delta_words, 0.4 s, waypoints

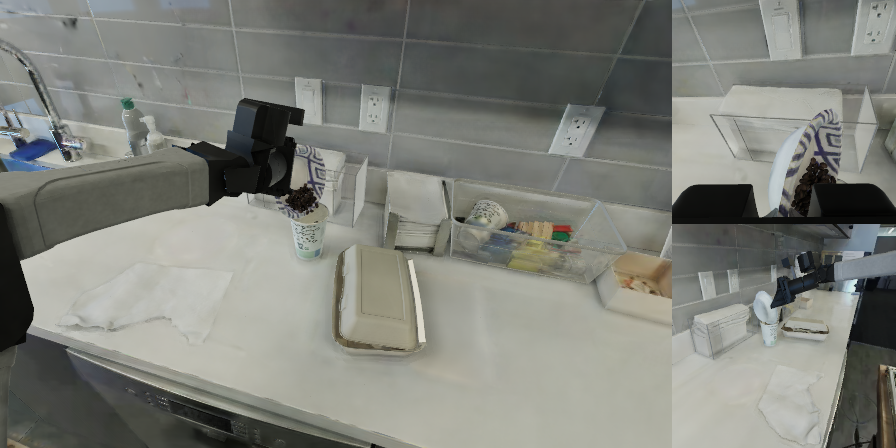R -106 358 583, 7 38 92, 98 13 -12, 9. Camera 564, 1 62 79, 100 -2 0

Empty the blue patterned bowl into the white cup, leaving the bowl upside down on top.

R right 2 up 29 near 11 tipaway 8 ccw 1 tipleft 5 close 2
